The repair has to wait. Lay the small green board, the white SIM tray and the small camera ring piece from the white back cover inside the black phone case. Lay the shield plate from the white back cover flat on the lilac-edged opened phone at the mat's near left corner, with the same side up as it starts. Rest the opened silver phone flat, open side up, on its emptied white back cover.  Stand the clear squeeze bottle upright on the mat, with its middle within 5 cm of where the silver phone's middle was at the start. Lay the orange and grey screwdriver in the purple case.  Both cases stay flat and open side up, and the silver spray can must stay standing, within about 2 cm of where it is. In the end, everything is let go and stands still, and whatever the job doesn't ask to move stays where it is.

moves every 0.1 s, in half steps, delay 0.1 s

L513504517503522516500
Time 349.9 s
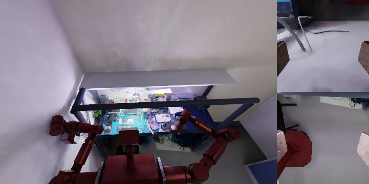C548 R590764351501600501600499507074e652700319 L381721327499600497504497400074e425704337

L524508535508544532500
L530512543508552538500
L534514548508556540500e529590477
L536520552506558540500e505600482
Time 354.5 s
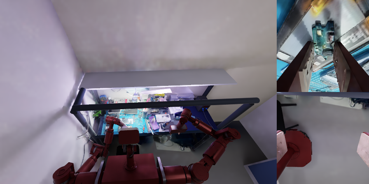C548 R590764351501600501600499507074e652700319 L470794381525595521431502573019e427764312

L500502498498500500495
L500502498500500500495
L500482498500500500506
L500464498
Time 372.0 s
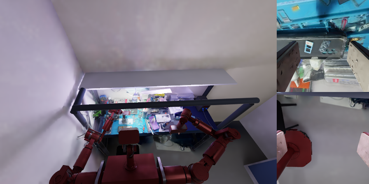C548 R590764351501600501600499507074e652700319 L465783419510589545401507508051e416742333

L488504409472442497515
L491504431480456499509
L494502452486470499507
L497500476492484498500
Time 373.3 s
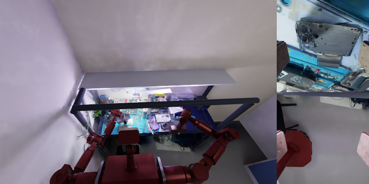C548 R590764351501600501600499507074e652700319 L463791402501595531408514462073e420748329

L506514502
L510502504
L506504502496498506500e507478512
L502508500493498514500e517464517
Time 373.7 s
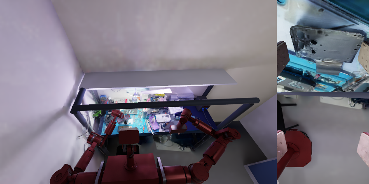C548 R590764351501600501600499507074e652700319 L463794403500595531408512462073e421748329

L502504502493500516500
L502506502493500516500
L500504502498500510494
L502500500500500502494
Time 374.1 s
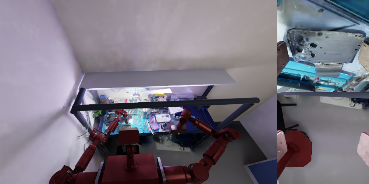C548 R590764351501600501600499507074e652700319 L464795403489596526408500461072e426740331

L502500498500500500489
L500500500500500500489
L500502500500498498489
L500502498500498500489
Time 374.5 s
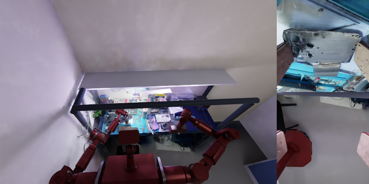C548 R590764351501600501600499507074e652700319 L464795403489596526408500462063e426739331

L500502498500500500489
L500502500500500500489
L500504498498498500489
L500502498498498500489
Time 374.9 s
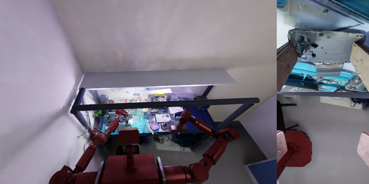C548 R590764351501600501600499507074e652700319 L465795403489596527407500462056e427740331

L500502498500500500494
L500502498500500500489
L498502498500498500494
L498502498500498500489
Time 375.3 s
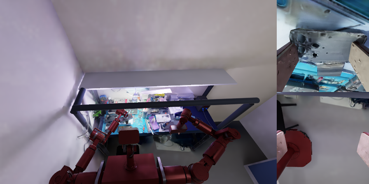C548 R590764351501600501600499507074e652700319 L465794403490596527407501462053e427739331

L498502498498500500494
L498502498498500500489
L498502498500498500494
L500502498500498500489
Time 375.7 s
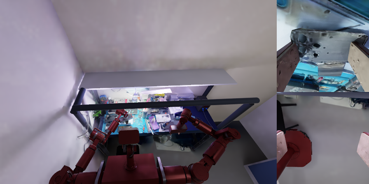C548 R590764351501600501600499507074e652700319 L465794403490596527407501462051e427739331

L498502498498500500494
L498502498498500500489
L500502498500498500494
L498502500500498500489
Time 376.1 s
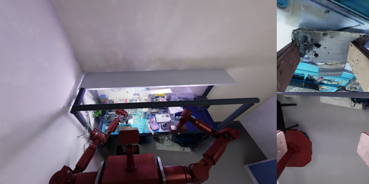C548 R590764351501600501600499507074e652700319 L465794403490596527407501462050e427739331

L498502498500500500494
L500502498500500500489
L498504498498498500494
L498502498498498500489
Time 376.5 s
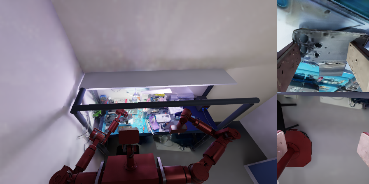C548 R590764351501600501600499507074e652700319 L465794403490596527407501462048e427740331

L498502498500500500494
L498502498500500500494
L498484498500498502494
L500466498500498502504
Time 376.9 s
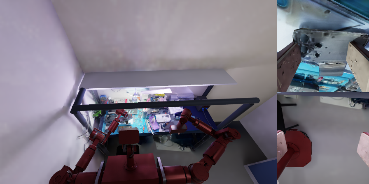C548 R590764351501600501600499507074e652700319 L465794403490596527408501462046e426739331

L500462500500500500504
L500462502
L500478502500500500504
L500494500
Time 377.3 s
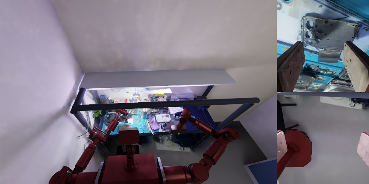C548 R590764351501600501600499507074e652700319 L464788403488596526408500460037e426737332

L500500500500500500504
hold
L500500500500500500504
hold
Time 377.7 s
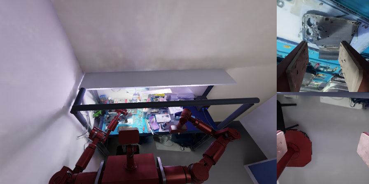C548 R590764351501600501600499507074e652700319 L464787403488596526408500460029e426736333

L500500500500500500504
hold
L500500500500500500504
hold
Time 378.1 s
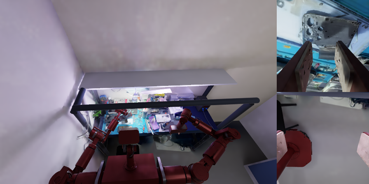C548 R590764351501600501600499507074e652700319 L464787403488596526408500460021e426736333

L500500500500500500504
hold
L500500500500500500504
hold
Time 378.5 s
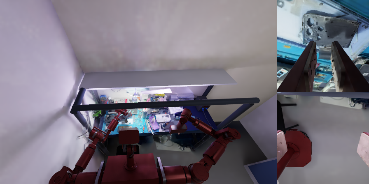C548 R590764351501600501600499507074e652700319 L464787403488596526408500461012e426736333

L500500500500500500504
hold
L500500500500500500504
hold
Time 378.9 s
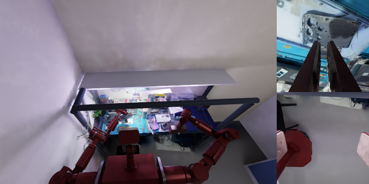C548 R590764351501600501600499507074e652700319 L464787403488596526408500461004e426736333

L500500500500500500504
hold
L500500500500500500504
hold
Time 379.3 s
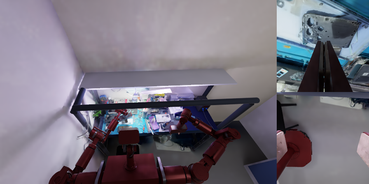C548 R590764351501600501600499507074e652700319 L464787403488596526408500461000e426736333

L500500500500500500540
L500500500500500500540
L500500500500500500540
L500500500500500500534
L500500500500500500514
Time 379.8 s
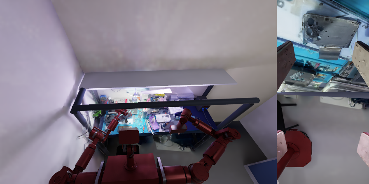C548 R590764351501600501600499507074e652700319 L464787403488596526408500461066e426736333

hold
hold
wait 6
L492510496505510484500
L484520491511518471500
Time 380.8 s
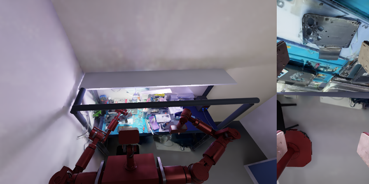C548 R590764351501600501600499507074e652700319 L464787403488596526408500461074e426736333

L480532491505508482500
L490530496
L498522500
L498520500
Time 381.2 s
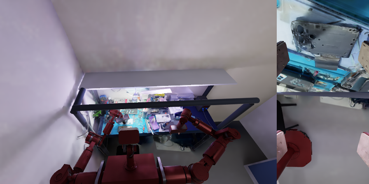C548 R590764351501600501600499507074e652700319 L461792402504595530406514468074e416749329

L506512500
L512504503
L506504502498502508500
L502506502495500516500
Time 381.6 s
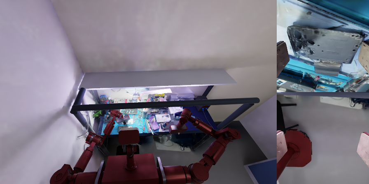C548 R590764351501600501600499507074e652700319 L462794402502595530406512469074e417749329

L502506502495500516500
L502506500495500516500e525464511
L502502500498500510500
hold
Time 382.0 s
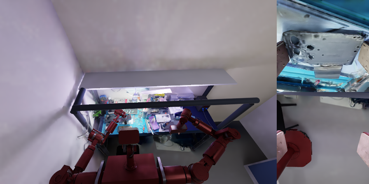C548 R590764351501600501600499507074e652700319 L463796402491596527405500469074e423743331

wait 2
L500502500
L500504500
L500502500500500500494
L500500500500500500494
L500502500500500500489
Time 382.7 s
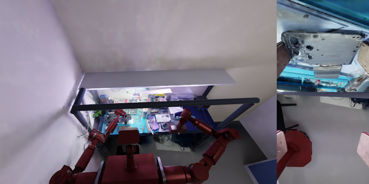C548 R590764351501600501600499507074e652700319 L463796402491596527405500469071e423742331

L500502500500500500489
L500500500500500500489
L500500500500500500494
L500502500500500500494
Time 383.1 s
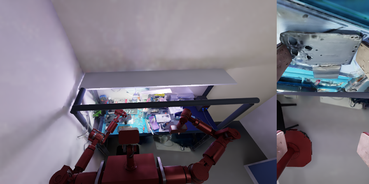C548 R590764351501600501600499507074e652700319 L463796402491596527405500469068e423742331

L500502500500500500494
L500502498500500500504
hold
hold
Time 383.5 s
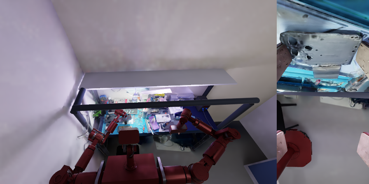C548 R590764351501600501600499507074e652700319 L463796402491596527405500469068e423742331

L500480500
L500460500
L500456502
L500460500
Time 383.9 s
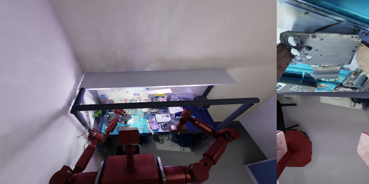C548 R590764351501600501600499507074e652700319 L462792402491596526405499469068e423741332

L500478500
L500494500
hold
hold
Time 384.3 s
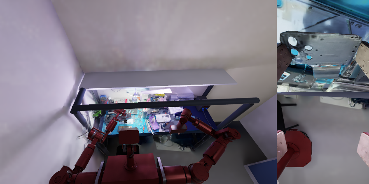C548 R590764351501600501600499507074e652700319 L463787402491596527405499469068e423739333

L502500498500502500500e500502498
L504496494500508498500e500512494
L505492488500516498500e501524486
L501490482502522498500e501536480
L491488480504524498500e499546474
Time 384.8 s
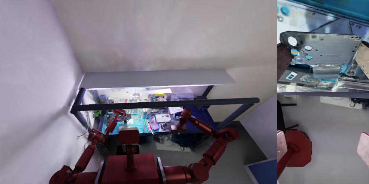C548 R590764351501600501600499507074e652700319 L464785400495596528402501478068e423742331

L473486481504522498500e500550468
L451488480504516496500e498552462
L429492479504510498500e496554460
L405500473e498552458
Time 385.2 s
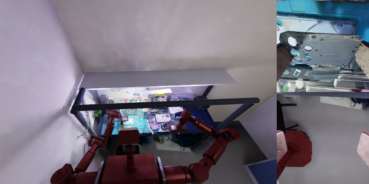C548 R590764351501600501600499507074e652700319 L456782396501595532400503494068e423752324

L389510467e496548456
L384520460496494502500e496544458
L388524455494490504500e496536462
L402524453494490502500e496530466
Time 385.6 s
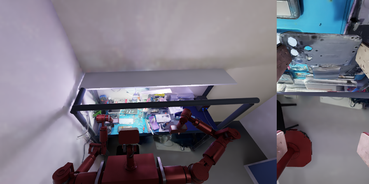C548 R590764351501600501600499507074e652700319 L433784389500595531400502493068e422762315

L424522458494492502500e497524474
L455516474496494502500e497514484
L485506489e498506494
L496502498
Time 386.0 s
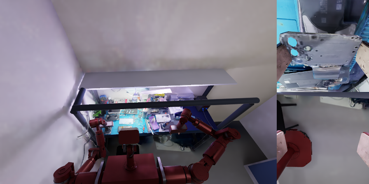C548 R590764351501600501600499507074e652700319 L419787382497596528401500488069e422766311

L500500500
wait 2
L498514498
L496526500
L498526500
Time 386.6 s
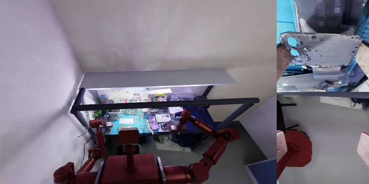C548 R590764351501600501600499507074e652700319 L419788382497596528401500488069e422767310

L500522498e472516495
L500512498500500500514e468512500
L498504500500502500506
hold
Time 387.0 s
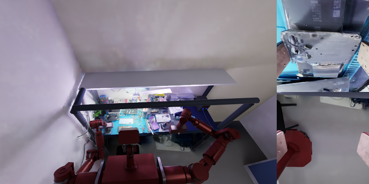C548 R590764351501600501600499507074e652700319 L418793382497596528401500488073e417770309

hold
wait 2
L500476498
L502454496
L522462497502522502500
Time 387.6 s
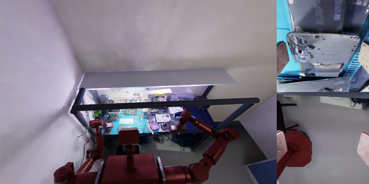C548 R590764351501600501600499507074e652700319 L419790381497596527401501488074e417769310

L542478496504546502500
L554488495504558502500e476504507
L560496495504562502500e474504507
L560498497504564502500
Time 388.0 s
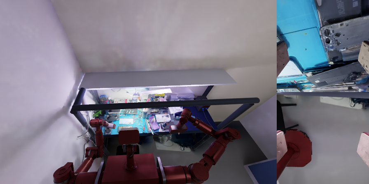C548 R590764351501600501600499507074e652700319 L427785380504595530402499518074e415768312

L562498497506564502500
L562498495506564502500
L562498495504564502500
L560498495504564502500
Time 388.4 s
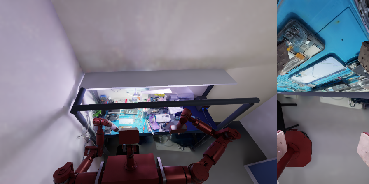C548 R590764351501600501600499507074e652700319 L440785379517595528423495564074e414768313

L560498495506564502500
L562496495506564502500e491482526
L562496495504564504500e493476530
L554500497504560504500
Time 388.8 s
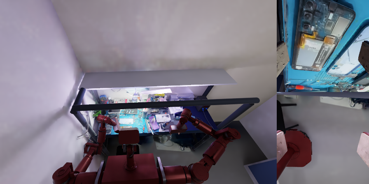C548 R590764351501600501600499507074e652700319 L456785378528594518470490595074e413764317

L550504496504556502500
L530522499502530500500
L510536500
L504522498
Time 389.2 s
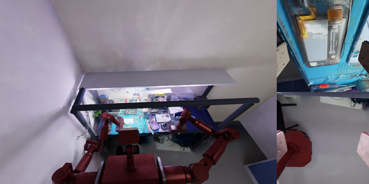C548 R590764351501600501600499507074e652700319 L464788378531594512501488599074e413761320

L502504500
hold
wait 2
L500512500
L500524500
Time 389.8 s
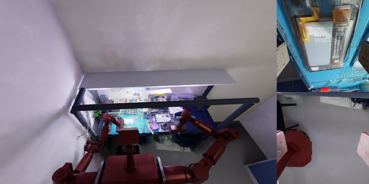C548 R590764351501600501600499507074e652700319 L465790378532594511501488599074e413763319

L500522500
L500514500
L500506506
L499502512
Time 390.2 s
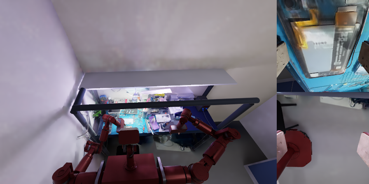C548 R590764351501600501600499507074e652700319 L465794378532594511501488599074e413764318

L500504510496500500500
L500504506494500500500e491486518
L500502504492500500500e491484518
L498502504490500502500
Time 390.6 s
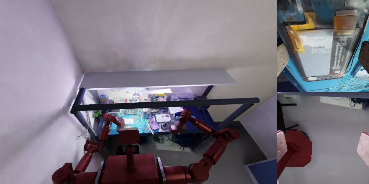C548 R590764351501600501600499507074e652700319 L465795379532594509501491600074e412762320

L500504504492500502500
L500504504492500500500
hold
hold
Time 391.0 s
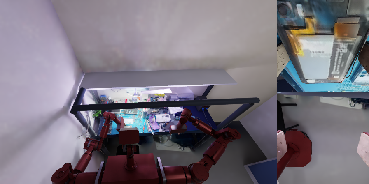C548 R590764351501600501600499507074e652700319 L464796380531595502500498600074e412759323

hold
hold
L500500500500500500460
L500500500500500500460
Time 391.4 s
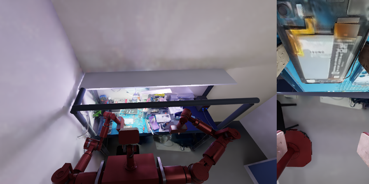C548 R590764351501600501600499507074e652700319 L464796380531595501501498600073e412759323

L500500500500500500460
L500500500500500500460
L500500500500500500460
L500482500
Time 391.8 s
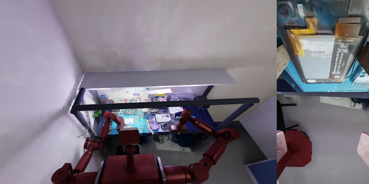C548 R590764351501600501600499507074e652700319 L464796380531595501501498600072e412758323

L500462500
L500460500
L500464500
L500480500
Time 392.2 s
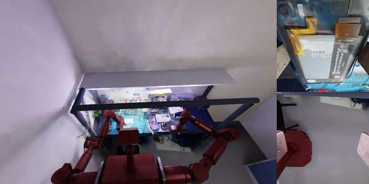C548 R590764351501600501600499507074e652700319 L464789380531595501501498600072e413756325

L500494502
hold
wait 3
L503500524
L508500546
